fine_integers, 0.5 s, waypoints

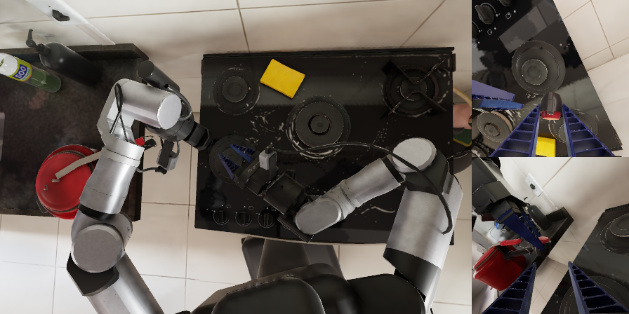R 393 12 124, 83 55 -6, 40 -68 -61, 48. L 439 60 137, -20 -7 -98, 74 64 -20, 33. Camera 280 -100 896, 11 12 -99, -31 -94 -15
39339,1205,12382,-18435,681,-14107,4770,43907,6014,13730,-12476,-27095,2215,3274

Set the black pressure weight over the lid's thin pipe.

38077,349,12301,-18475,699,-14089,4810,44308,8557,14598,-12390,-27396,2316,0
